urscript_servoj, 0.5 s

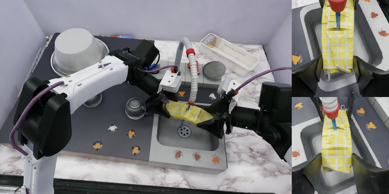R joints 1 61 38 -20 -53 -36, 259 -178 163, 42 81 -42, 88 -47 -2, 57. L joints -36 124 104 -48 62 64, 307 -78 140, -39 -81 -44, -91 41 4, 58. Camera 3 1 695, 52 1 -85, 1 -100 0
servoj([0.0182, 1.0625, 0.6588, -0.3563, -0.9233, -0.6347]) # right
rq_move(88) # right
servoj([-0.6241, 2.1678, 1.8081, -0.8327, 1.0817, 1.1186]) # left
rq_move(88) # left

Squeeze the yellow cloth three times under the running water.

servoj([0.0127, 1.0602, 0.6526, -0.3031, -0.9793, -0.6177]) # right
rq_move(207) # right
servoj([-0.6211, 2.1530, 1.8112, -0.8170, 1.1519, 1.1160]) # left
rq_move(206) # left
